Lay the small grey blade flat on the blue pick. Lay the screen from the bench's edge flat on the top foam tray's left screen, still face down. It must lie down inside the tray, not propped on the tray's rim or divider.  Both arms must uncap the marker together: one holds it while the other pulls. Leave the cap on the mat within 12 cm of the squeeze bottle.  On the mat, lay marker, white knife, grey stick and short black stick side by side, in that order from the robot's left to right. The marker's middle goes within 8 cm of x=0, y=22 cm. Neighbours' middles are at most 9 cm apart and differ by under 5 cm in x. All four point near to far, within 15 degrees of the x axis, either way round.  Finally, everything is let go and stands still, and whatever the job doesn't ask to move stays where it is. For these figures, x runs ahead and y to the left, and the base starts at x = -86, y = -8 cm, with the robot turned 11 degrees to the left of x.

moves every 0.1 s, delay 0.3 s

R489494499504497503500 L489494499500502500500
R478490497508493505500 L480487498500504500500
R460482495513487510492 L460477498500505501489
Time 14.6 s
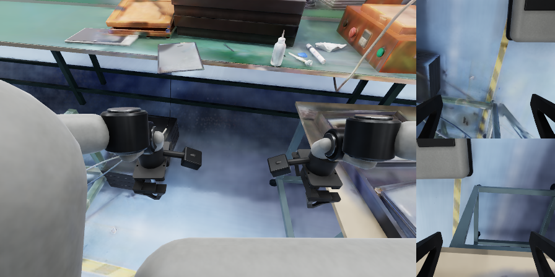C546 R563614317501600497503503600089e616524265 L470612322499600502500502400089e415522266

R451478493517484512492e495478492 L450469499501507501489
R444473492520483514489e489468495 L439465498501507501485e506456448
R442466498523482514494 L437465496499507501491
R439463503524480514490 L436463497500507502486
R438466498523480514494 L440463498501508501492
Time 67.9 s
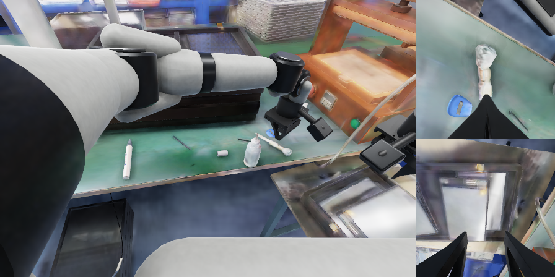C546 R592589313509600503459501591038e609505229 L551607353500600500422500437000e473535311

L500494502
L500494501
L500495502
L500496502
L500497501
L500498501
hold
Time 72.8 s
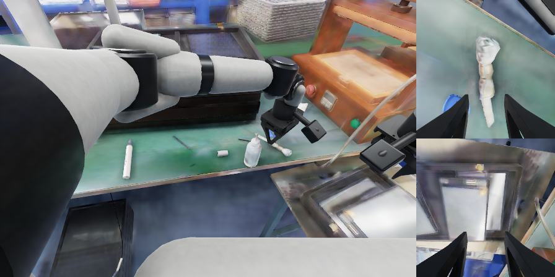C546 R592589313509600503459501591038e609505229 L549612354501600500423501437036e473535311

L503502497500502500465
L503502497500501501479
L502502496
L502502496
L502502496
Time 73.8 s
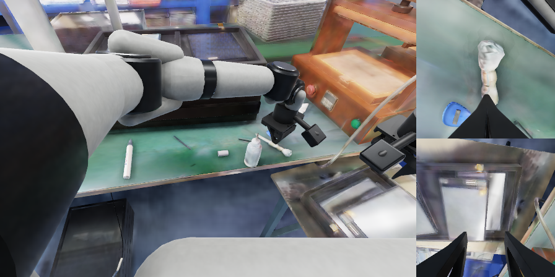C546 R592589313509600503459501591038e609505229 L550613354500600501422501437000e474536311

L497477508
L498487506
L498493505
L497493505
L498493505
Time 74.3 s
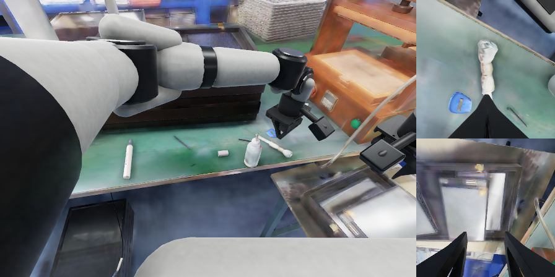C546 R592589313509600503459501591038e609505229 L551606352499600500421499439000e473532310

L498493505
L499494504
L499496503
L499498501
L500498500
hold
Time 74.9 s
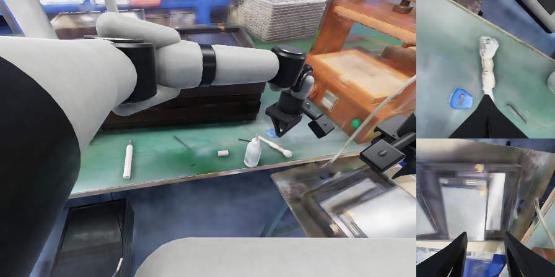C546 R592589313509600503459501591038e609505229 L550605353500600500422500438000e473532310

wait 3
L505509494500500499526
L509520487500499500526
L510525486500500500530
L509525486499502500513
L506516495501501499507
L502514499
L500512500
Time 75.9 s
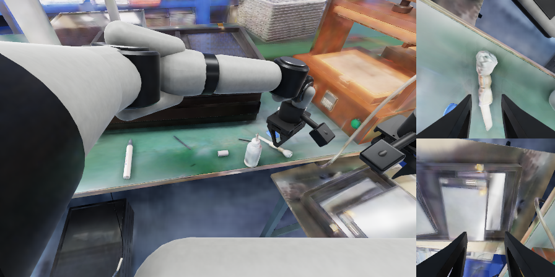C546 R592589313509600503459501591038e609505229 L553611349500600499423500437035e474535310

L501510499
L502506499
L502505499
L501504500
L501503499
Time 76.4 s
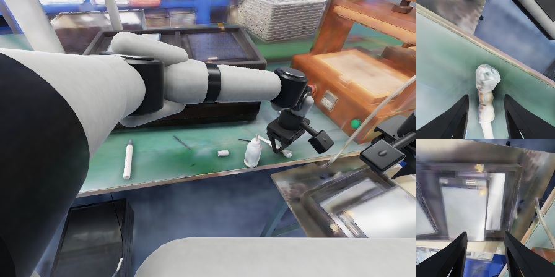C546 R592589313509600503459501591038e609505229 L553614349501600500423500436036e474537311

L502503499
L502503499
L501502499
hold
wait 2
L500501500
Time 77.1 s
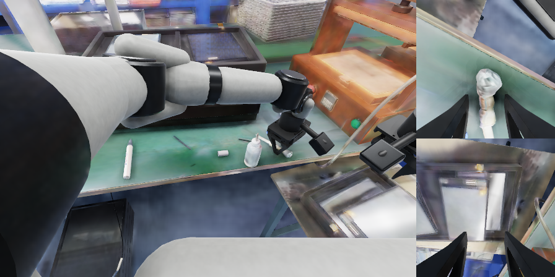C546 R592589313509600503459501591038e609505229 L553615349501600500423501437036e475537311

L500502500
L500502500500500500464
L499502500499500500464
L499502499499500500478
L499500498499500500487
L498499499499500500487
L498499499499500501487
L498488499
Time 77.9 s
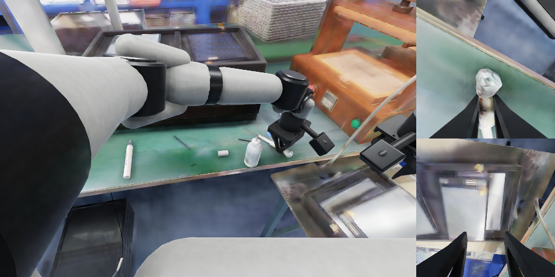C546 R592589313509600503459501591038e609505229 L553615349501600501422501437015e475537311

L499476498
L499470500
L500468503
L498480502
L498490501
L498495500
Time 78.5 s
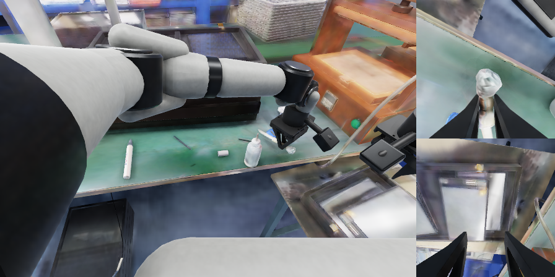C546 R592589313509600503459501591038e609505229 L553608349500600501422500438015e474534310

L499495500
L499495500
L500495501
L499497500
hold
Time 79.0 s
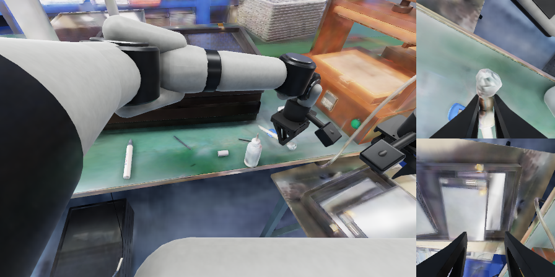C546 R592589313509600503459501591038e609505229 L553606349500600500422500438015e474533310

hold
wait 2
L502486502
L504473504
L506454508
L506445508
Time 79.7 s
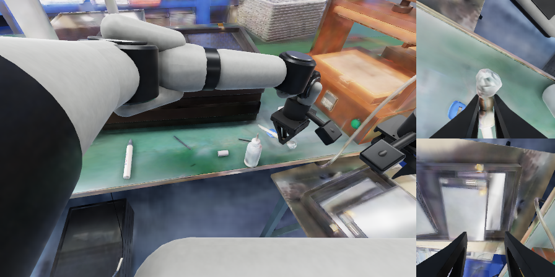C546 R592589313509600503459501591038e609505229 L553605348499600499422499437015e473530310

L491451504501503500490
L476462500501505500490e478467489
L451479495500507500490e459469483
L437489494502508501490
L429497491501508501490
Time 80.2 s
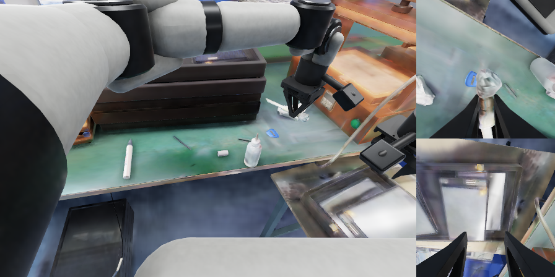C546 R592589312509600503459501591038e609505229 L552581349501600499420500440015e468520307

L429501491500508500490
L429506491500508500490
L430510491500508500490
L432517492500509500490
L433521494500509500490
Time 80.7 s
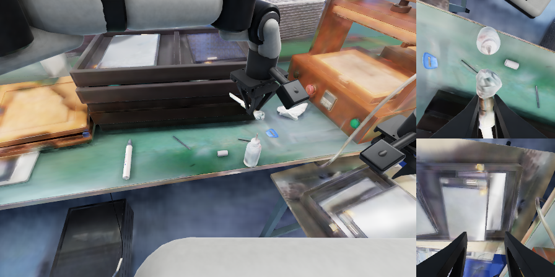C546 R592589313509600503459501591038e609505229 L520578345500600500412500453015e445512296

L434530492499509500490e472503472
L435535492499509500490
L437537494499509500490
L436538495499508500490
L441540492498508500490
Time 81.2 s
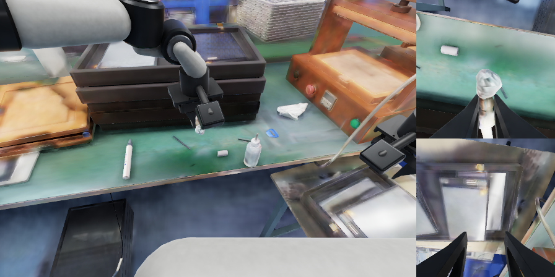C546 R592589313509600503459501591038e609505229 L488588342500600501404501471015e428512282

L445541491498507500490
L466539493498504500490
L486536495
L499527497
L503522497
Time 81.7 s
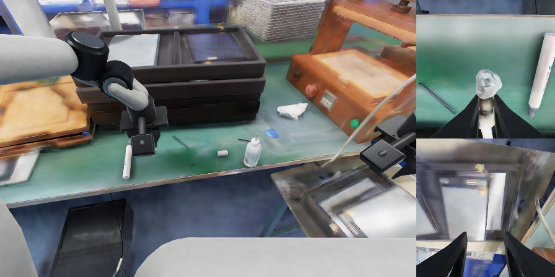C546 R592589313509600503459501591038e609505229 L460606341499600501402500481015e422517277

L502513498500501500516
L501507498500501500516
L502504497499501499514
L502504497
L502504497
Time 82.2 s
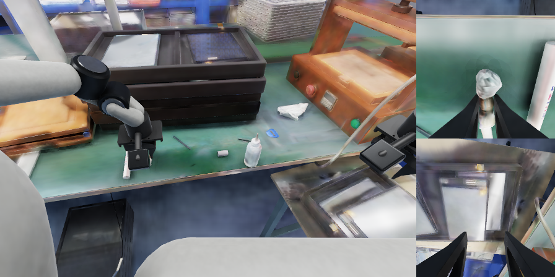C546 R592589313509600503459501591038e609505229 L459613341499600502402500482027e421521278

L502503497
L501503497
L500502498
hold
hold
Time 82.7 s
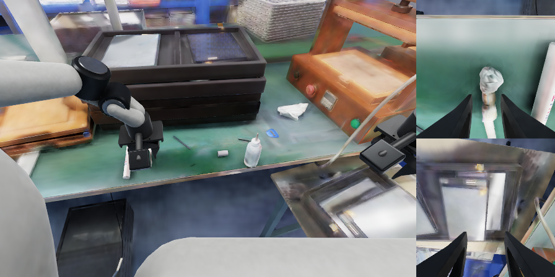C546 R592589313509600503459501591038e609505229 L460614341500600501402501482029e421521278

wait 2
L500487499
L500474500
L510470509505491503500
L518472517510483506500
L530483520512477507496
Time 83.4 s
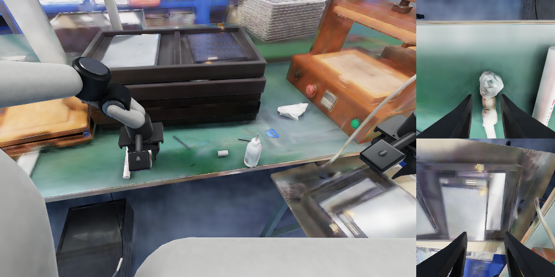C546 R592589313509600503459501591038e609505229 L460613340501600500401501483029e421521278

L535492524513473507500
L539495523513473507500
L539495521513475507500
L530495515510482505500
L523496510506488503500
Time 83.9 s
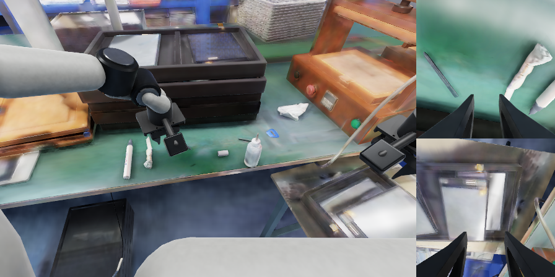C546 R592589313509600503459501591038e609505229 L473605351485597518418498443025e425518281

L511497504503494502500
L503498502
L498499499
L498497500
L498498500
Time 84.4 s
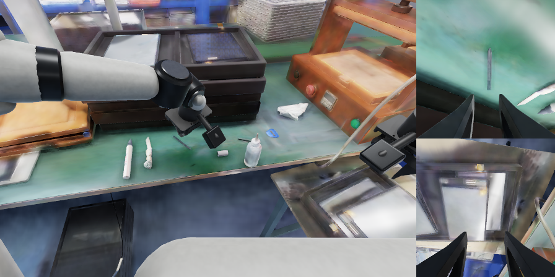C546 R592589313509600503459501591038e609505229 L483604356477594524430501429025e431521289

L498498501
L499498500
L499498500
L499498500
hold
hold
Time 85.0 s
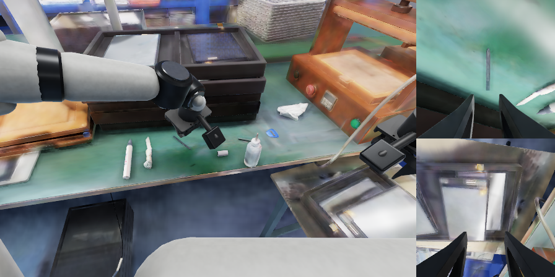C546 R592589313509600503459501591038e609505229 L483604356476594524430501428025e431521289

hold
L497509502
L495520503
L495523503
L498522500
L500514503
L500511503
L501510501
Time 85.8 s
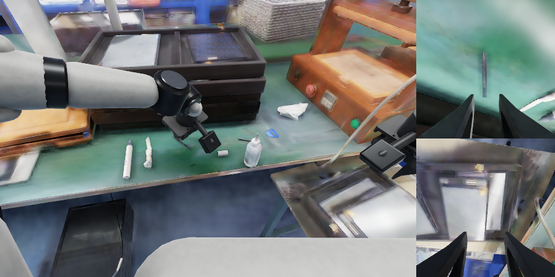C546 R592589313509600503459501591038e609505229 L480610357475594524431500428025e431523290

L502509500
L502505500499500499476
L502503500500500499476
L503501500500500499490
L503501500
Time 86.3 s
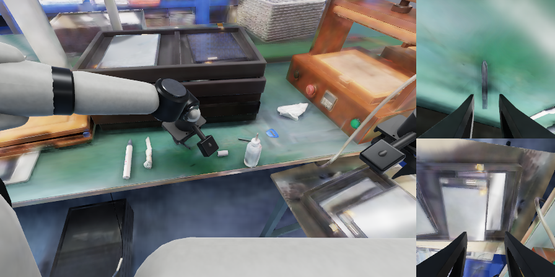C546 R592589313509600503459501591038e609505229 L479614358475594524431500428018e432526291

L503501500
L503501500
L506489497
L509478494
L509472492
L504469496
L499480499
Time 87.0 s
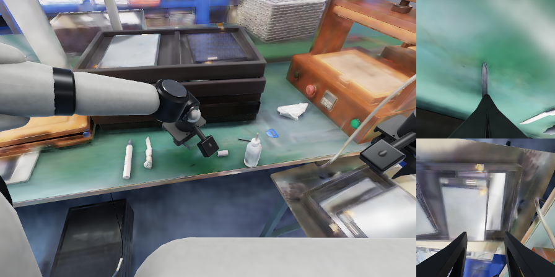C546 R592589313509600503459501591038e609505229 L482612356476594524430500429000e432525291

L498490501
L497496501
L497497500
L497496500
L497497500
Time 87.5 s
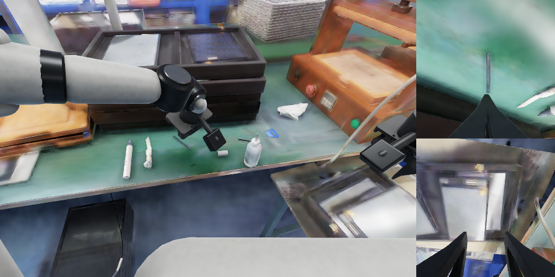C546 R592589313509600503459501591038e609505229 L483605355476594525430501429000e432521290

L498497500
L500498500
L500498500
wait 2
L498508503500500500516
L495517505500500500516
L494521506500500500519
L498520504500501500508
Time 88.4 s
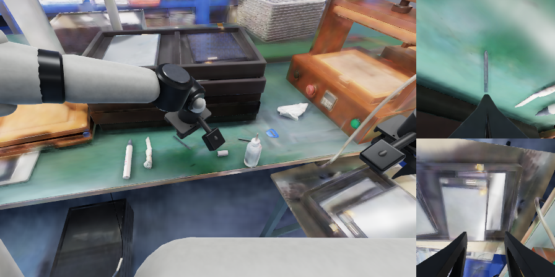C546 R592589313509600503459501591038e609505229 L482605355475594524431500428002e431522290

L500516502
L500514501
L500512500
L501510501
L502509500
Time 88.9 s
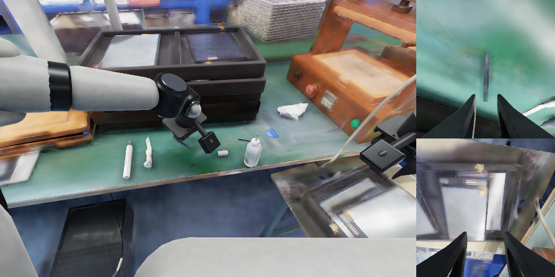C546 R592589313509600503459501591038e609505229 L480611358475594524432501426022e432525291

L502508499
L502506499
L502504499
L501503499
L502503499
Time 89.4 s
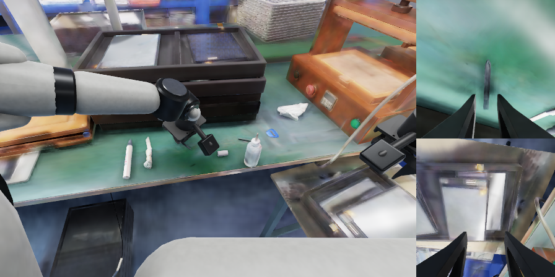C546 R592589313509600503459501591038e609505229 L479614358475594524432501426022e432526292

L502503499
L502502499
L500501500
L500501500
hold
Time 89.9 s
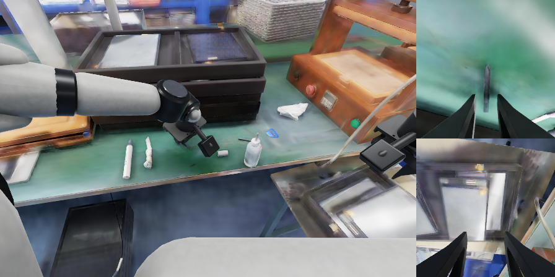C546 R592589313509600503459501591038e609505229 L480615358475594524432501427022e432526292

hold
L500501499500501500479
L500500499500501500478
L500500500500500500490
hold
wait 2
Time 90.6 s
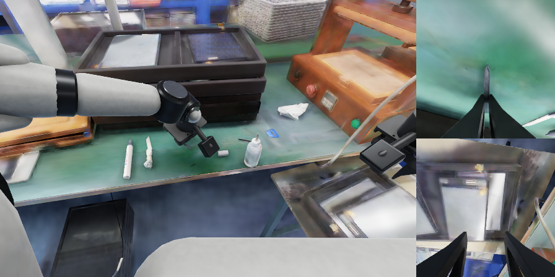C546 R592589313509600503459501591038e609505229 L480615358475594525431501428004e432526292

L502489496
L505478493
L507471492
L505467496
L500478499
L499487502
L497493502
L497494501
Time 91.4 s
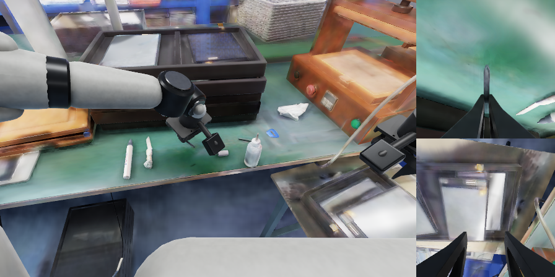C546 R592589313509600503459501591038e609505229 L483607355476594524430500429004e432522290

L498494501
L498494501
L499494501
L500496501
L500498500
hold
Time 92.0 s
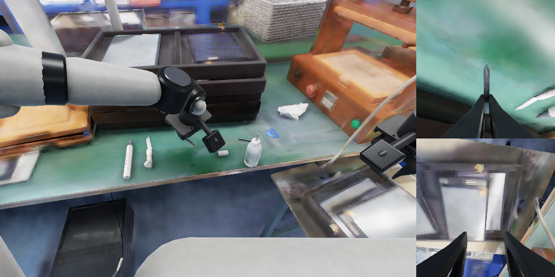C546 R592589313509600503459501591038e609505229 L483606355475594524431500428004e431521289

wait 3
L497499499500506500497
L494498497500511500497
L489499494500519500497
L485499493501524500497
L481502489500527500497
L480502489500528501497
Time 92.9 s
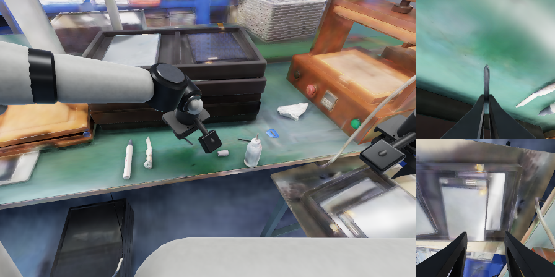C546 R592589313509600503459501591038e609505229 L482604354480594527421501439004e429519286

L483506490500524501497
L485511492500520500497
L490519494499512500497
L494524496499504501497
L499524496
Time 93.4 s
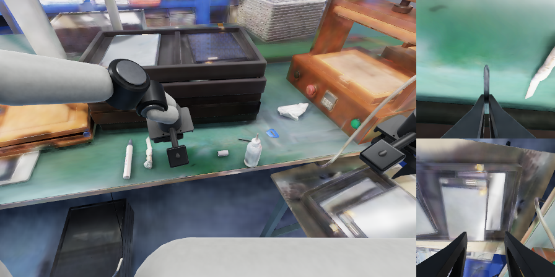C546 R592589313509600503459501591038e609505229 L475606350494594535402501479004e424516278

L502521496
L503512498499501499514
L502507497499501500512
L501505497499501500510
L501505497
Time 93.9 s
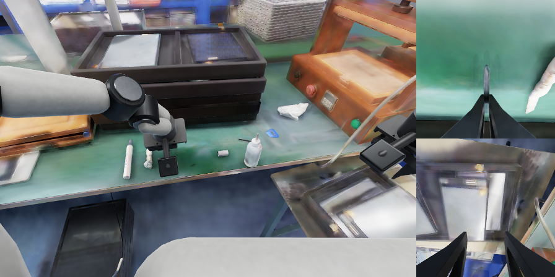C546 R592589313509600503459501591038e609505229 L473613350494594535402500482006e423518278

L501505497
L501505497
L501503498
hold
hold
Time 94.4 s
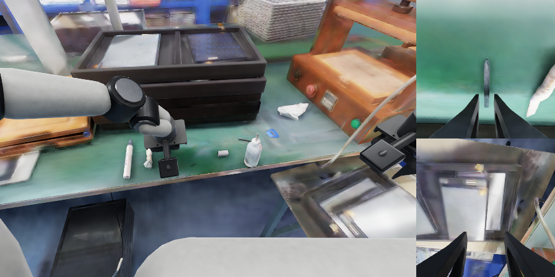C546 R592589313509600503459501591038e609505229 L473614350494594534402500482015e423518278

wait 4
L501488496
L502476491
L509469492499492498500
L513469497497483497500
L522476504496475495500
L528480509496471494500
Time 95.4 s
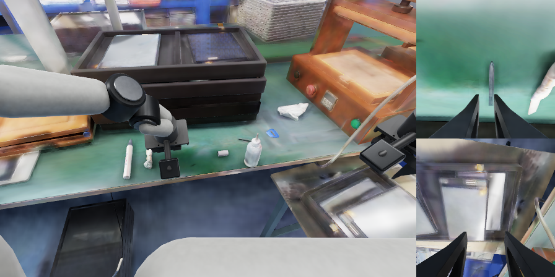C546 R592589313509600503459501591038e609505229 L475609346494595532402501480015e424517278

L535487506494471493500
L536489504493471493500
L535491504493470493500
L535490505493470493500
L536490506493471493500
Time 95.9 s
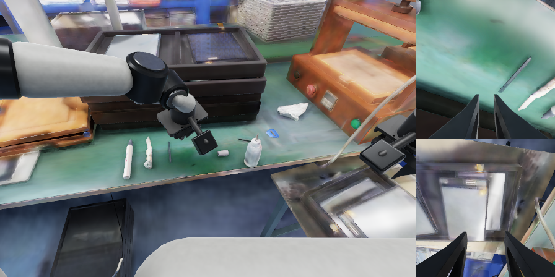C546 R592589313509600503459501591038e609505229 L487601349491598520426506433015e428517284

L537491505493472493500
L541492505493475493505
L544493505493477494505
L552496506495484495505
L560499506497490496500
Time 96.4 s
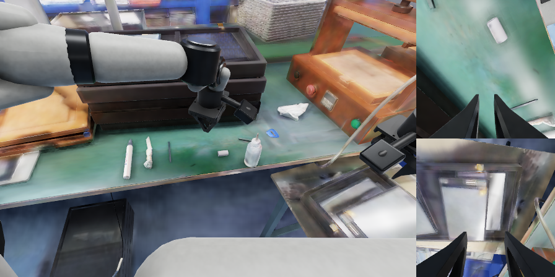C546 R592589313509600503459501591038e609505229 L504597353496600506470504405017e441523298

L554506504497496498500
L544510503
L525517501
L512521499
L503514499
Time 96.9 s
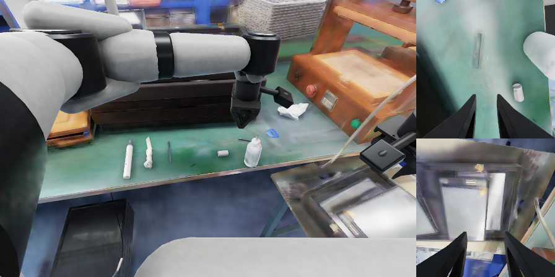C546 R592589313509600503459501591038e609505229 L527599357499600501487501401021e459530308

L500505499
L501498500
L501497501
L500498501
L500498501
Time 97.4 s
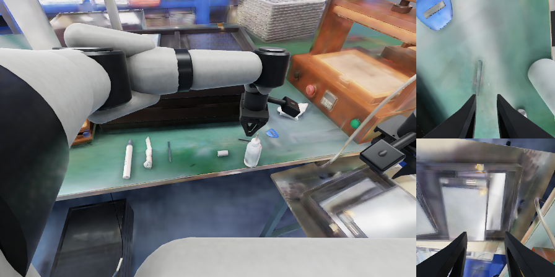C546 R592589313509600503459501591038e609505229 L530605356500600499487499401021e464535310

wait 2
L500507505
L501515510
L502520507
L503523499
L503518497
L502514497
L502509498
